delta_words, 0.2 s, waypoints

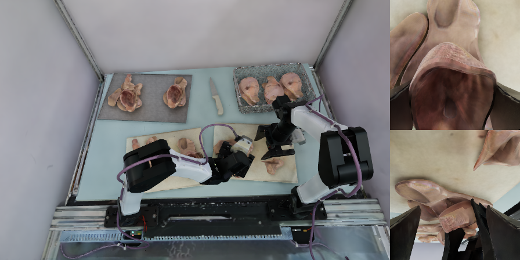R 215 859 439, -18 98 -3, 16 0 -99, 83. L 114 903 411, 43 58 70, 84 4 -54, 76. Camera 931, -5 85 53, 100 6 0

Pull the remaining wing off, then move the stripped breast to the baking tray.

R left 25 up 13 away 36 tipnear 1 ccw 1 tipright 3 open 1 L left 2 down 10 near 10 tipnear 3 cw 1 tipleft 1 close 22
